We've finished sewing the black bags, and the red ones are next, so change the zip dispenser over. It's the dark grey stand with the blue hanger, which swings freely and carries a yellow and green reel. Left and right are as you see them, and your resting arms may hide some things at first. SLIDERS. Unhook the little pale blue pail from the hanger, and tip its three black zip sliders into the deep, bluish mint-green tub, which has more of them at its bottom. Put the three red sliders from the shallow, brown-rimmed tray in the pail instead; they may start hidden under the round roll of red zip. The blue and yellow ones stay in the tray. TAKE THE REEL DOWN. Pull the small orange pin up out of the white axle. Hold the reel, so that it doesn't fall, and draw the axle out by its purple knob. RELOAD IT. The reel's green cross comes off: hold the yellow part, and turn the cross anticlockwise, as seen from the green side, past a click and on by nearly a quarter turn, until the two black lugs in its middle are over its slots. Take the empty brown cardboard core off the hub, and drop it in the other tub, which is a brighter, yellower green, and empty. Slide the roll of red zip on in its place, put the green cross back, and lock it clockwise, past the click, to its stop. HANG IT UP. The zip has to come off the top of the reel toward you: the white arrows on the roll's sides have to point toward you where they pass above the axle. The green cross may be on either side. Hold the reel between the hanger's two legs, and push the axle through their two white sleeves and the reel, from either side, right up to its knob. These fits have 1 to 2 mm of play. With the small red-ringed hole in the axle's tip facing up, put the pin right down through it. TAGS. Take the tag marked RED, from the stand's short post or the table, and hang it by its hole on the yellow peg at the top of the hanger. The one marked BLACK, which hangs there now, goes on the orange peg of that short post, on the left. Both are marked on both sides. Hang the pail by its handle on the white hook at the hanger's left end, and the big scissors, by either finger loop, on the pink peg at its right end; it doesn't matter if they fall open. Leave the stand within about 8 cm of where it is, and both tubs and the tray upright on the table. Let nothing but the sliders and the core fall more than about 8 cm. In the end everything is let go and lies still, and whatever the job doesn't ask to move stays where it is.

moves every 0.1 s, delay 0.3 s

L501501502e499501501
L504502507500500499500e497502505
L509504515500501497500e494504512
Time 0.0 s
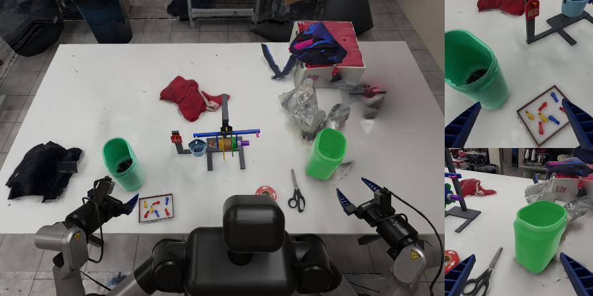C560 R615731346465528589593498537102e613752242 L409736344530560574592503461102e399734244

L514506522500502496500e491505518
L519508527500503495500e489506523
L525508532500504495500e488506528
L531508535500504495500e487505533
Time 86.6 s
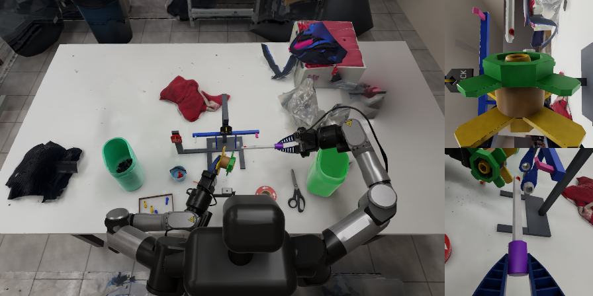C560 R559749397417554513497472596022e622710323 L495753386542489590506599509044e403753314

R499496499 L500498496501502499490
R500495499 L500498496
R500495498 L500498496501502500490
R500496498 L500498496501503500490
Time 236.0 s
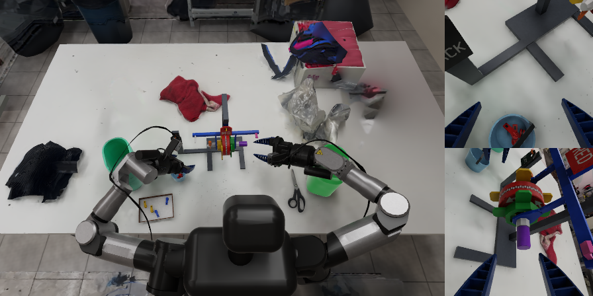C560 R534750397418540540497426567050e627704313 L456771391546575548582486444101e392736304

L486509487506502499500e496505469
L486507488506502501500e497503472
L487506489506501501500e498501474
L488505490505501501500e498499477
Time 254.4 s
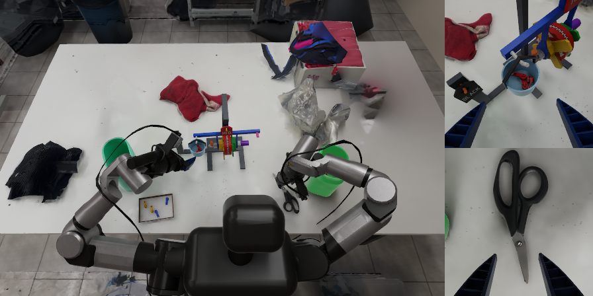C560 R569780366501600499406501466050e615691323 L463735384547564561579500439089e389716297

Re500500500
hold
hold
hold
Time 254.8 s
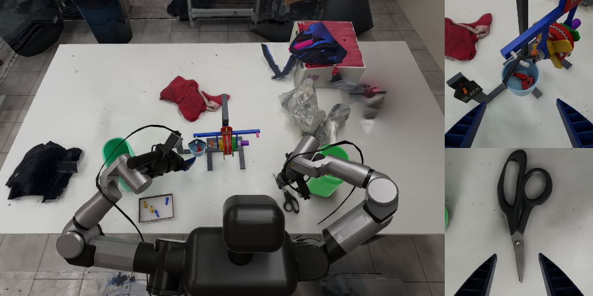C560 R568780366500600500409500459050e615691322 L463735384547564561579500439089e389716297

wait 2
R500507500
R499512500
R500510498
R500511499e502509503
R500514500e503511504
R499516498499501500500
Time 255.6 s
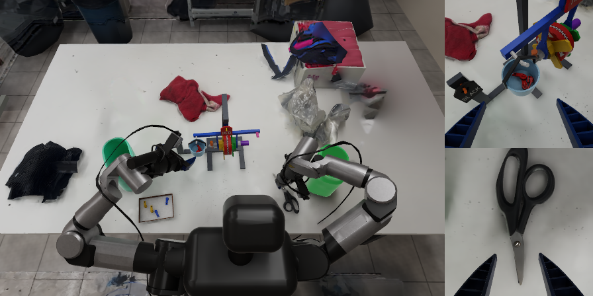C560 R568782367500600501409500458050e615692323 L463735384547564561579500439089e389716297

R499514499
R499514499
R500515499
R501510498
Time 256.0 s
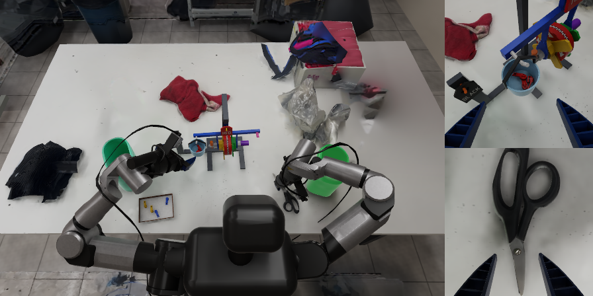C560 R568787367500600501409501459050e616695324 L463735384547564561579500439089e389716297

R501505498
R501502499
R501501499500501500460
R501501499500501500460
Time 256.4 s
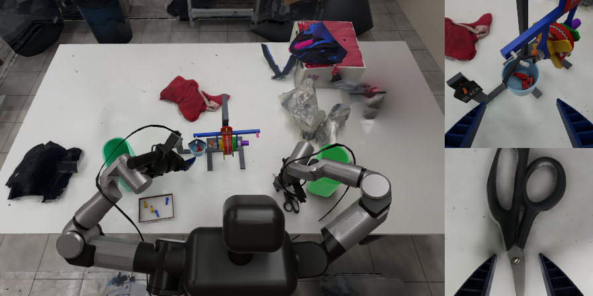C560 R567791367500600500409500459050e615697326 L463735384547564561579500439089e389716297

R501501499500500500463
R501501499500500500481
R501501499500500500481
R501501499499500500481
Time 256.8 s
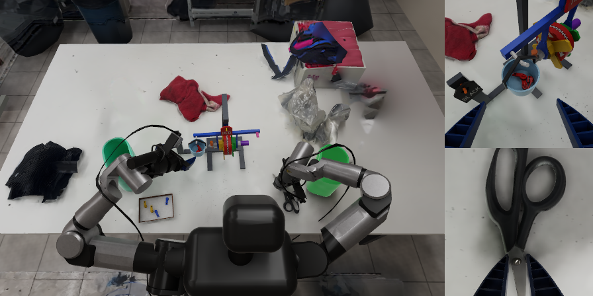C560 R567792367500600500409500459020e615697326 L463735384547564561579500439089e389716297

R501489499
R501477499
R498458504
R497447505
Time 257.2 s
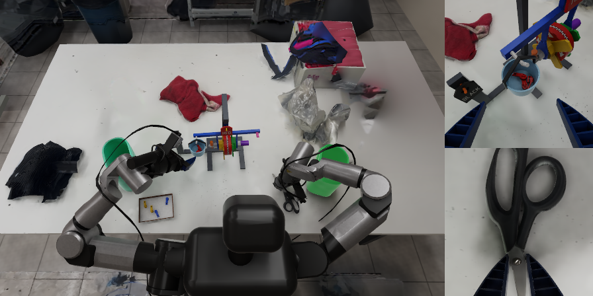C560 R568791367500600499409500459020e615696325 L463735384547564561579500439089e389716297

R497452506503500501490
R497462505
R498479503
R498491504
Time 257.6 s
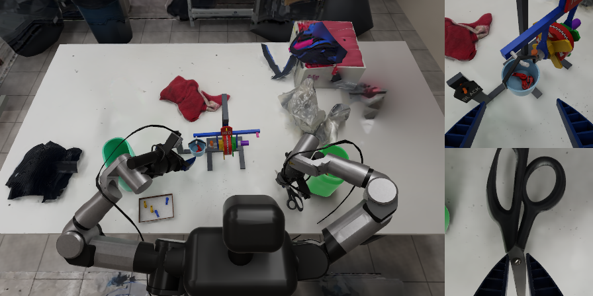C560 R568777366501600498409500459020e616692322 L463735384547564561579500439089e389716297

R499497502
R499497502
R499497501
R498498501
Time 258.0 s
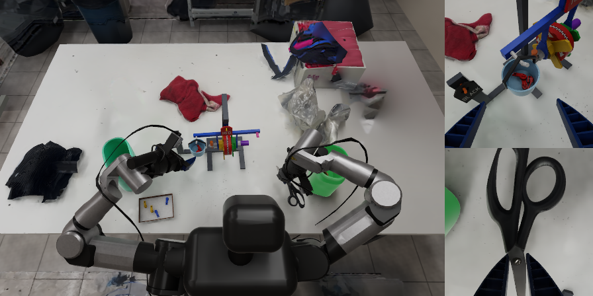C560 R568770367500600500409500459020e616690321 L463735384547564561579500439089e389716297

R498498501
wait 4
R498501498501501502490e503501497
R492503494502503508490e512504487
R486504487504506514490e521508473
R481502480506509519490e527511460
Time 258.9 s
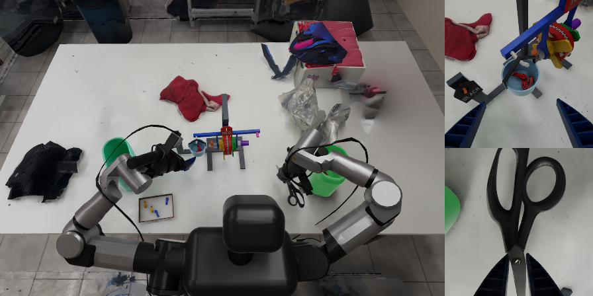C560 R567769367500600500409500459020e617690320 L463735384547564561579500439089e389716297

R477498475508510522490e528512448
R476494473508511523490e524510442
R477491472508511521490e517508441
R480490475507511517490e510505446
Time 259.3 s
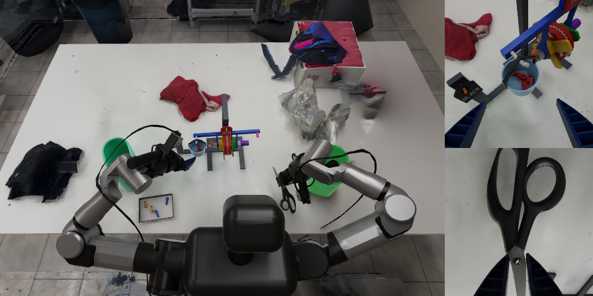C560 R560769362478597509407482468020e624693309 L463735384547564561579500439089e389716297

R484491478504508513490e504502457
R491495486502505508490e501500473
R498499494501502503490e500500488
R500501498
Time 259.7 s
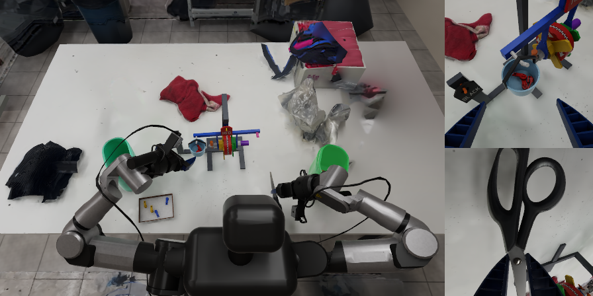C560 R551765352454585524412458478020e631696288 L463735384547564561579500439089e389716297

hold
hold
hold
R498501499e500500501
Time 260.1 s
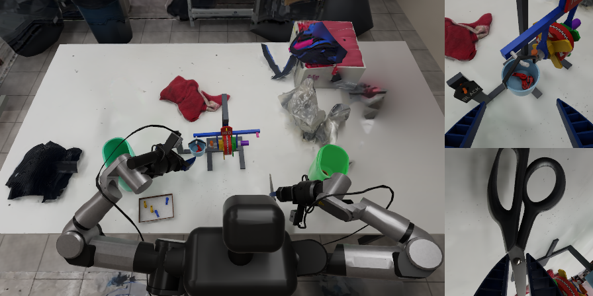C560 R549764350450583527413454480020e631696282 L463735384547564561579500439089e389716297

R493500500499501502490e500499504
R485500501498501506490e499498508
R478499502497501509490e499498513
R472499502496502511490e499499517
R466497503495503514490e499501521
R461495503493503517490e499503524
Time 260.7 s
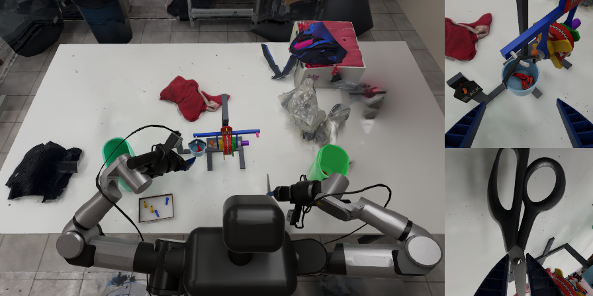C560 R545764350446580526416449482020e631696285 L463735384547564561579500439089e389716297

R458494503491505520490e499505526
R457491506490507522490e499509527
R458488506489508524490e499514527
R460484509488510526490e500520527
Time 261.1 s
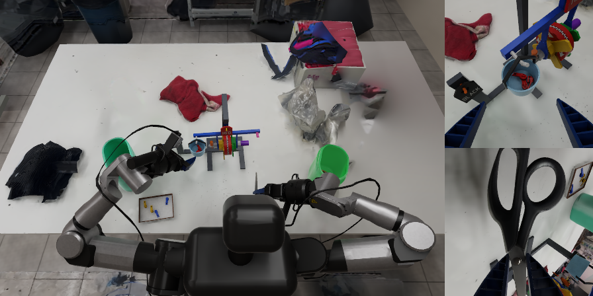C560 R530761351431568523429431491020e631697293 L463735384547564561579500439089e389716297

R464481513486512528490e500525525
R470479517485513529490e499529524
R478479523483515530490e499533521
R487480527483517530490e499537516
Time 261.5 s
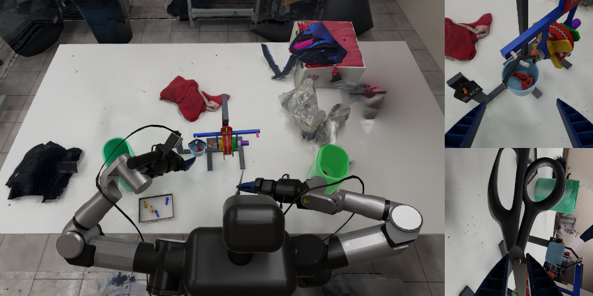C560 R513754355413544524458410511020e630703303 L463735384547564561579500439089e389716297

R497483532482519529490e499539512
R508487535482520529490e498540507
R517492537483521528490e498540502
R525499537483522526490e497540498
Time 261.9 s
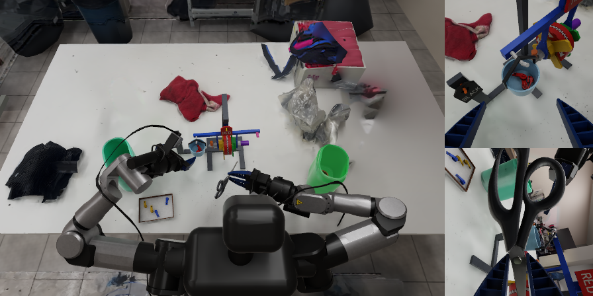C560 R505745365409513539504408539020e629716311 L463735384547564561579500439089e389716297

R532505534483522525490e497538494
R537511530484521523490e496535491
R538516526486520520490e496532489
R538518522488519517490e496528489
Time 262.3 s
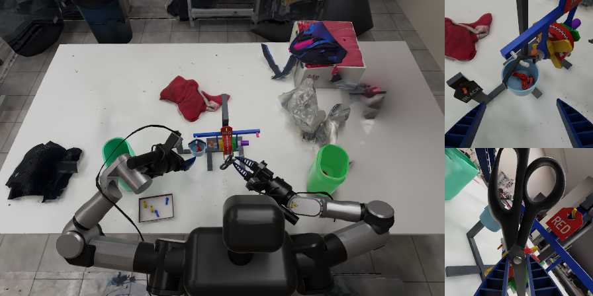C560 R513742381424493565550430551020e628731312 L463735384547564561579500439089e389716297

R534518516489516514490e496524489
R529516511491513511490e497518489
R522512507494510508490e497514492
R512507504497506505490e498508495
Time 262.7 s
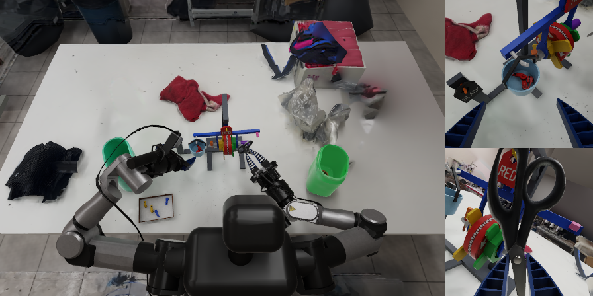C560 R528748391448490585579457544020e627743308 L463735384547564561579500439089e389716297

R504503501499502502490e499503498
hold
hold
hold
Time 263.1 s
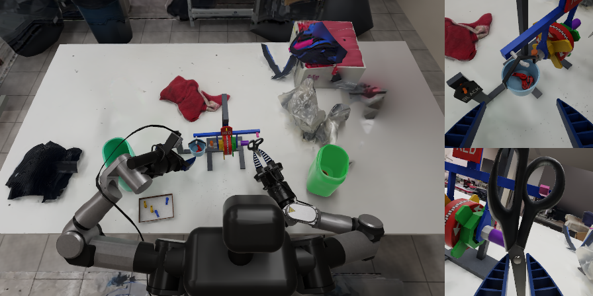C560 R536752394460492591588469536020e626748305 L463735384547564561579500439089e389716297

hold
R501501504498499499490
R502503509496498499490
R503500514496498498490
R502500515496499497490
R502500515497499497490
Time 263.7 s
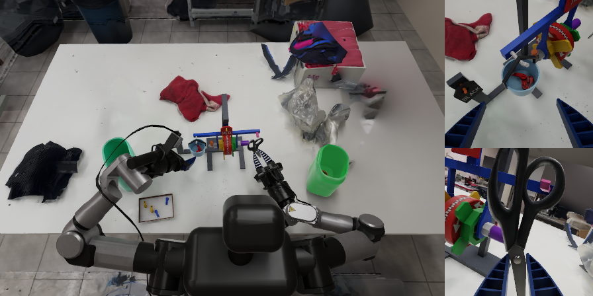C560 R536754395459495591587469538020e626747306 L463735384547564561579500439089e389716297

R499503510
R499508506
R497509502
R498509500
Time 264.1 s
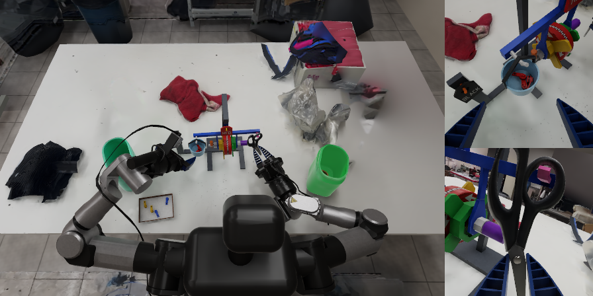C560 R537755400457502590585469542020e627742309 L463735384547564561579500439089e389716297

R500505500499500500518
R500503500499500500518
R501502500499500500515
hold
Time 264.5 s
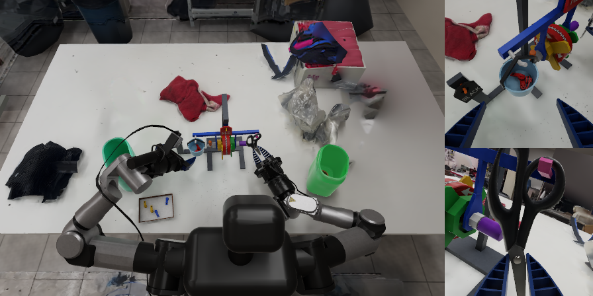C560 R536758401456502590585468542020e626744309 L463735384547564561579500439089e389716297

hold
hold
hold
R503503496
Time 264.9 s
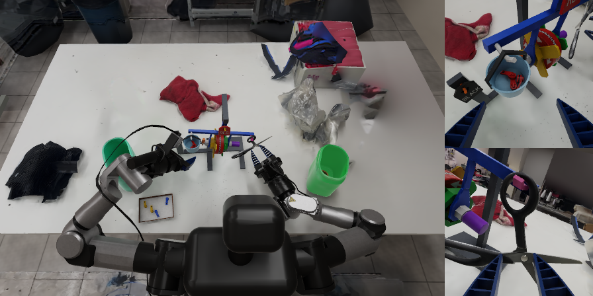C560 R536758401456502590585469542036e626744309 L463735384547564561579500439089e389716297

R505505491498500499500
R507506488497499499500
R505503491
R507504493499499499500
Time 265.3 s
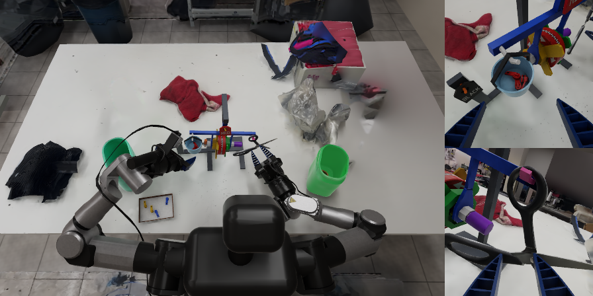C560 R537759400456503590585469542036e627743308 L463735384547564561579500439089e389716297

R508505492498498499500
R509506492498497498500
R508505493499497498500
R508504494499498499500
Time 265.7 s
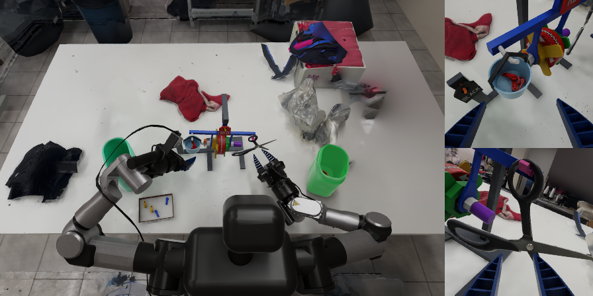C560 R539761397455506589584469545036e629740305 L463735384547564561579500439089e389716297

R508504494498498499500
R507504495
R506503495499499499500
R505503495499498499500
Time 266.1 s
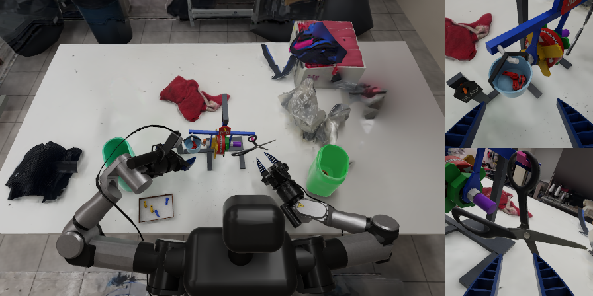C560 R542763394451509587582469549036e632734301 L463735384547564561579500439089e389716297

R504502496
R504502498
R504502498499499499500
R504502498
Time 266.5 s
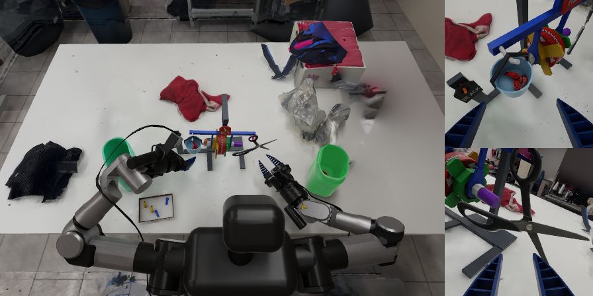C560 R544764392449511585580469551036e633730298 L463735384547564561579500439089e389716297

R505502499
R504503498499499500500
R504502498
R505502499500499499500
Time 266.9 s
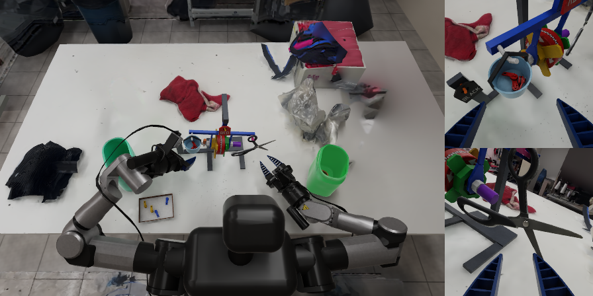C560 R545765391448512585579469553036e634728297 L463735384547564561579500439089e389716297

R504502498
R504502498499499499500
R504502498
R504501498
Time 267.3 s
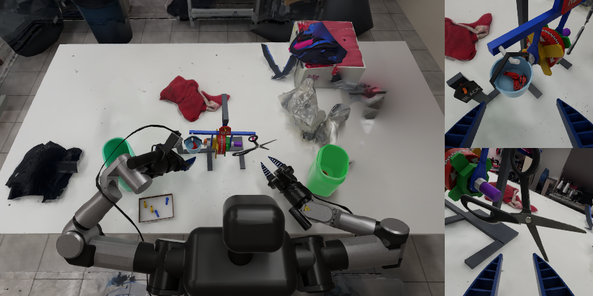C560 R546766390447513584578469554036e634727296 L463735384547564561579500439089e389716297

R504503498500499499500
R503502499
R503501500
hold
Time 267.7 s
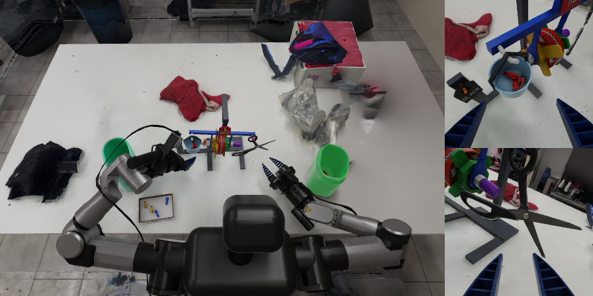C560 R548766389446514583577470556036e635725295 L463735384547564561579500439089e389716297

hold
hold
hold
hold
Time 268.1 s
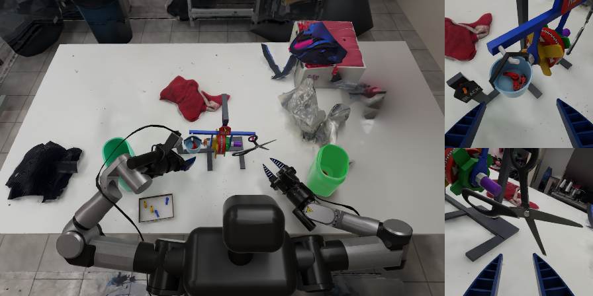C560 R548767389445514583577469556036e635724294 L463735384547564561579500439089e389716297

hold
hold
hold
hold
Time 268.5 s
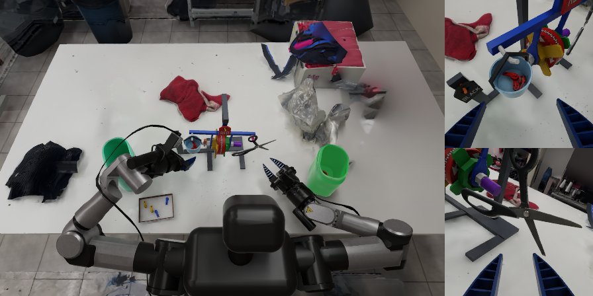C560 R548767389445514583577469556036e635724294 L463735384547564561579500439089e389716297

hold
hold
hold
hold
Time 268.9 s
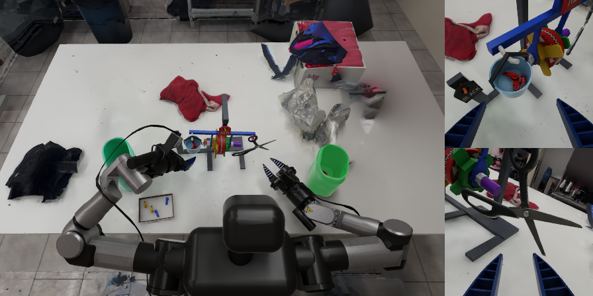C560 R548767389445514583577469556036e635724294 L463735384547564561579500439089e389716297

hold
hold
hold
hold
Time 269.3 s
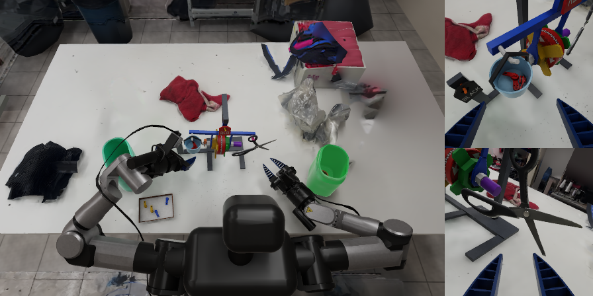C560 R548767389445514583577469556036e635724294 L463735384547564561579500439089e389716297

done
